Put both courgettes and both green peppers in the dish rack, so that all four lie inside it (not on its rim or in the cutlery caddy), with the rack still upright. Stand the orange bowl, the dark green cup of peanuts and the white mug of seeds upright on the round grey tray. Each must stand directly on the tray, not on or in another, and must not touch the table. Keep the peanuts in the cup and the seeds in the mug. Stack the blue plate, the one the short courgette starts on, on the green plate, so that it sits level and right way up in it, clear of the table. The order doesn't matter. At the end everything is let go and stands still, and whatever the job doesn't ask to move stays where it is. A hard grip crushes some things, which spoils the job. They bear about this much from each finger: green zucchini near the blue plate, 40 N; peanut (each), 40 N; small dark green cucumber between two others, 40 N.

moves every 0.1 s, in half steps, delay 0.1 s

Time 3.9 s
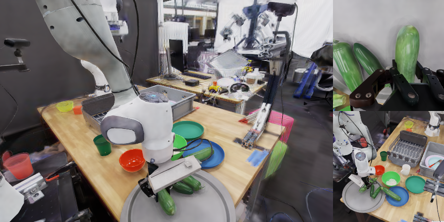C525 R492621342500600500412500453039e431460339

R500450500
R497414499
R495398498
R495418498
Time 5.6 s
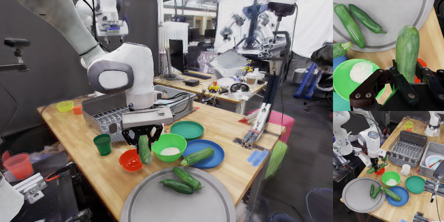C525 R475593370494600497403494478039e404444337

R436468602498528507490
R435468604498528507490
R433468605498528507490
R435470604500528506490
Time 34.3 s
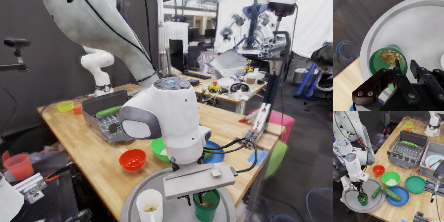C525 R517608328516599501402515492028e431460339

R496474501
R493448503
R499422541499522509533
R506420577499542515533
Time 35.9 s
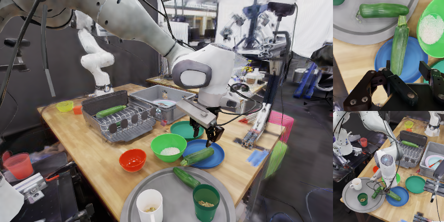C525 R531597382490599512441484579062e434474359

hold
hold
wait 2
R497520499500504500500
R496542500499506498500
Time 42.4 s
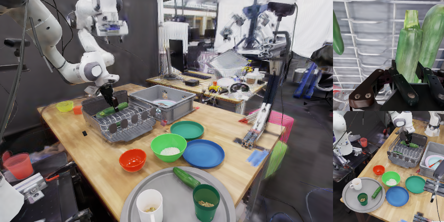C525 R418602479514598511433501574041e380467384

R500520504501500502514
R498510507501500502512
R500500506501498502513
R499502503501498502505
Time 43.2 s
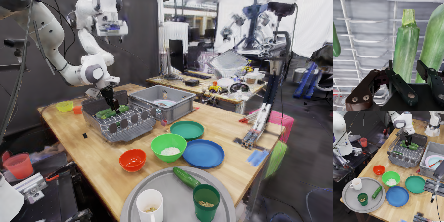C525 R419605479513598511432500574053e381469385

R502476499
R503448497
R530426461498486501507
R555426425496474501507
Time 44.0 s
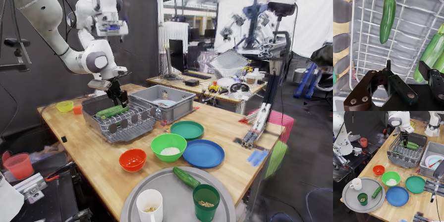C525 R435588459508599512415500553060e390454367

R576472396496464501500
R574476397495464504500
R576488396495462504500
R579494395497462503500
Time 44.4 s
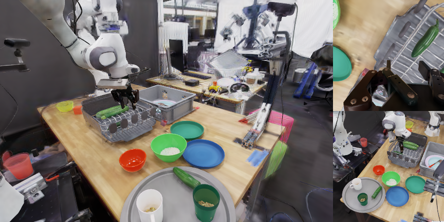C525 R452583438503599510404500527060e396448355

R578508395496462501500
R576518398496462501500
R577524400494462500500
R579526399496464500500
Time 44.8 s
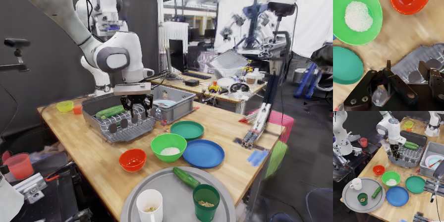C525 R469585415500600508400500498060e402447349

R579526399496464500500
R583526398496462500500
R584526399496462500500
R582526400496462500500
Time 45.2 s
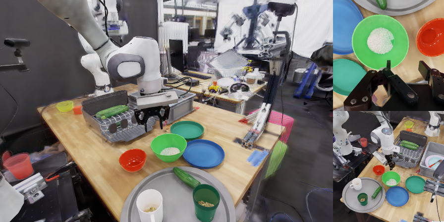C525 R487590393499600505404501471060e410449346

R581526398496464500500
R581526398494464500500
R579524403496464500500
R575522411496466500500
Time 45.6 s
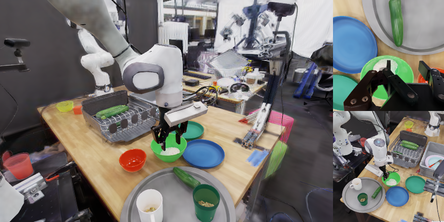C525 R504596372499600501416500445060e419453344

R552516435497476499500
R534512459497484499500
R511504489500492500500
R505502496
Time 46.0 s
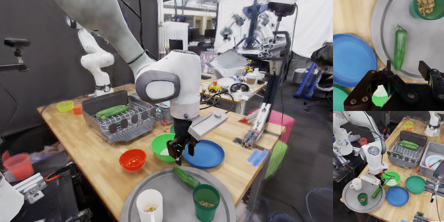C525 R514599360500600500426500433060e426457342

hold
hold
hold
R501522497498502501500
R500544496498506501500
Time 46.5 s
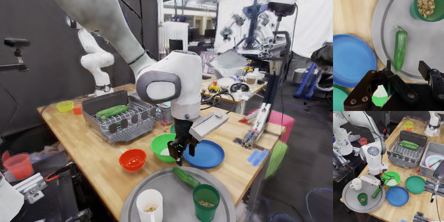C525 R514599359500600500426500433060e427458342

R502574495500506500500
R505588496499506498500
R506572498
R505552502
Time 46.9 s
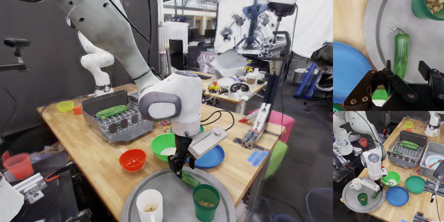C525 R514614358500600499423499436060e434465344

R501528504
R502524499
R502518499502500499460
R503510501502500499460
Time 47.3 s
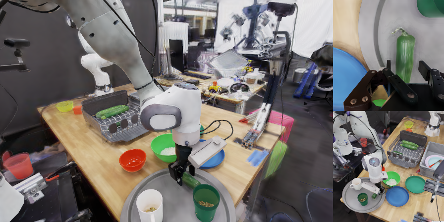C525 R514621358500600499423499436058e438469345

R502502499500500500460
R500500500500500500460
R499500503500500500464
R498500501500500500466
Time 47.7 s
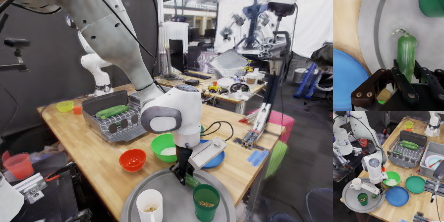C525 R514622358500600499423500436034e438470345

R498500501500500500466
R498500501500500500466
R500476500
R500450500
R497414499
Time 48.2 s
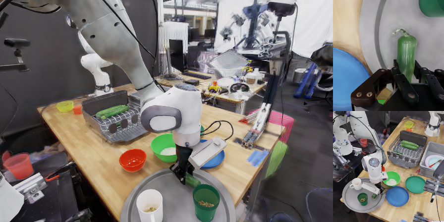C525 R514620359500600500423500436034e437468345

R496398495
R496420495
R499448496
R499484496
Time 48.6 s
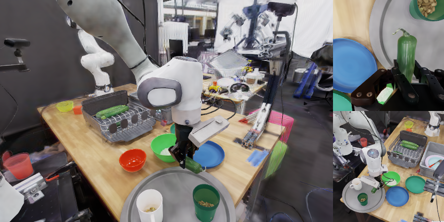C525 R514602359500600500423500436034e429459341

R500494496
R500498496
R500496496
R499496496
R499498496
R499498498
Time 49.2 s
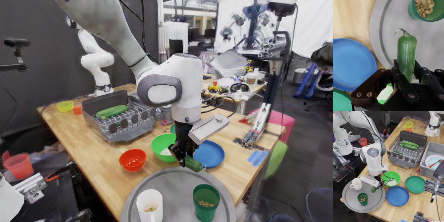C525 R514601359500600500423500436034e428458341

hold
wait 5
R488494520500508500490
R476490539501516497490
R456480575501526497490
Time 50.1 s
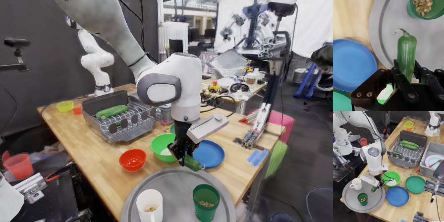C525 R513600361500600500420500439034e426457342

R444476590500536496490
R441474602500540494490
R440474600502540493490
R439476598500540494490
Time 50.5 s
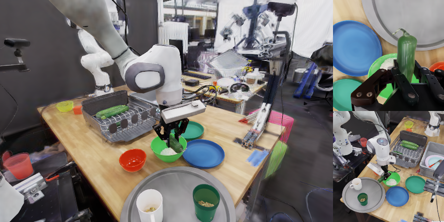C525 R501595381503600500407503463034e418453347

R439474598500542494490
R439472603498542494490
R438472601500542494490
R442472599498542494490
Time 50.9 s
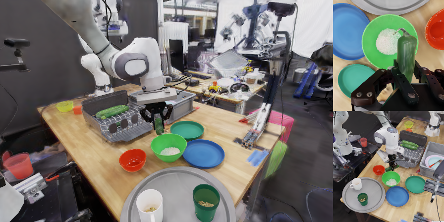C525 R488589403507600499400507493034e409451351

R442474599498542494490
R442474601496540495490
R445474602496540495490
R445480602496542495490
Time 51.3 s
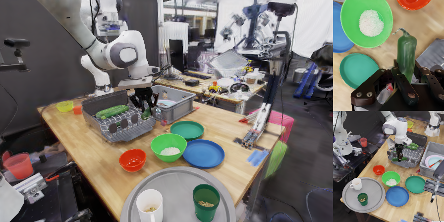C525 R475583425510599495403511524034e402451357

R444482605496542495490
R441490604496542495490
R440496606497542497490
R440510606497540497490
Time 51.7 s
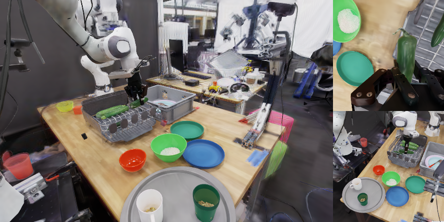C525 R462580447511599490416515553034e398455367

R440520606495540498490
R463564572497528499490
R485602540498516501490
R511614502500508500490
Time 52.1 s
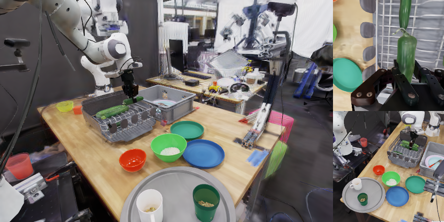C525 R451588464510598484432518571034e396466380

R513592499
R504552499
R502534499
R502528499
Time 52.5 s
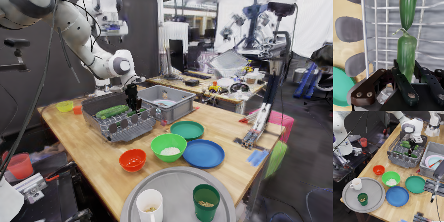C525 R453604463510598483433519572034e399474386

R500528500
R501520502503500501514
R499510503503500501512
R499502503501500502512
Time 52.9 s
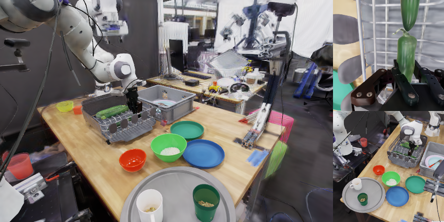C525 R454608463510598484434519572037e399476387

R496502501501500502505
hold
R498504501
hold
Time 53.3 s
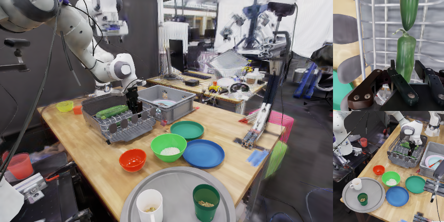C525 R454608463510598484434519572046e400476387

hold
hold
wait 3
R497476503
R496454506
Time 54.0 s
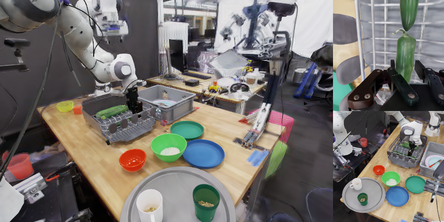C525 R454608463509598484433518572046e400476386

R489414498
R487392488
R490400446499498498492
R493420410499498498492
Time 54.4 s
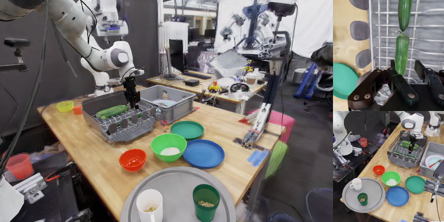C525 R452591463509598485433517572044e397467380

R499464380499498498495
R500482378
R501498375499498496500
R503496375
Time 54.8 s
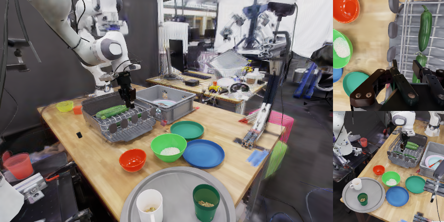C525 R451583440510598484433518572037e395453364

R500502376500496496500
R498510377
R496538384
R500556393501498497500
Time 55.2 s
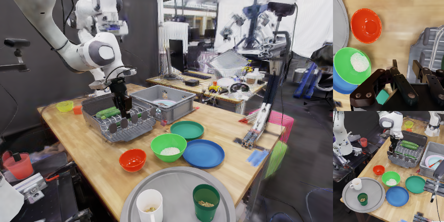C525 R451585414512598484432520570037e393445349

R500564406
R497558413500498496500
R500540440
R502528461
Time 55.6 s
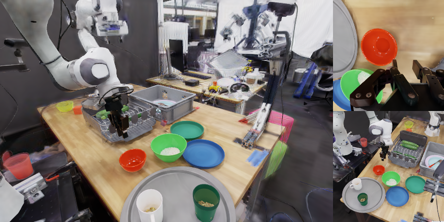C525 R451597395513598484431520569037e395444346

R503510486
R500502496
hold
hold
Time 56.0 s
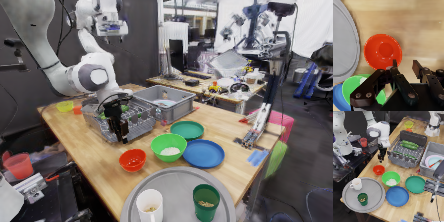C525 R451599391514598485431521569037e396445347

hold
R503524497
R506548493
R509568490
R512568493
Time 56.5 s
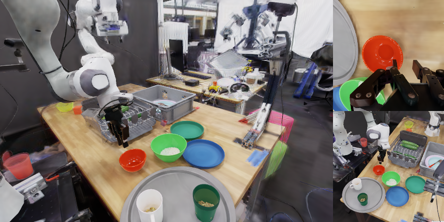C525 R452605390514598484431521569037e398447352

R509548496
R507536497
R504518499502500499463
R502512499502500499463
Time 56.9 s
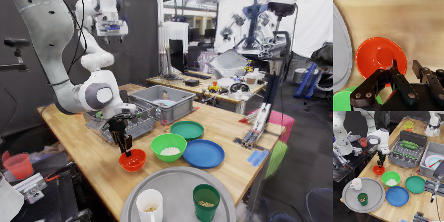C525 R453615389514598484431521569036e403453361

R502506499500500500466
R502504499500500500477
R502500499500500500487
R502502499500500500494
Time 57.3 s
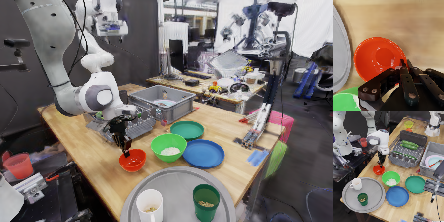C525 R453616389514598485431521569006e403453362

R502502499500500500494
R502502499500500500494
R500500500
hold
R500482500
R500462500
R499434498
R496420495
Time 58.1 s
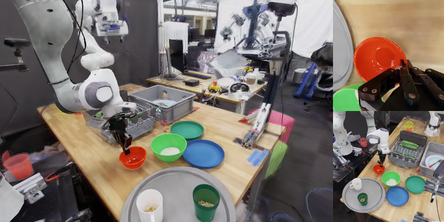C525 R454611389515598485431521570006e402451358

R496436495
R496458495
R497486497
R497494499
